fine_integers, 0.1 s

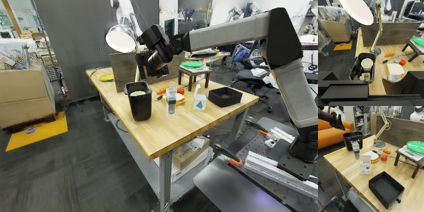R 543 224 249, 88 -18 -45, -19 -98 2, 74. Camera 22 557 455, 70 -51 -50, -60 -80 -2
54347,22445,24862,25711,-2259,15808,7400

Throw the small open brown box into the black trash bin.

53487,22539,24971,26017,-2061,15535,7378
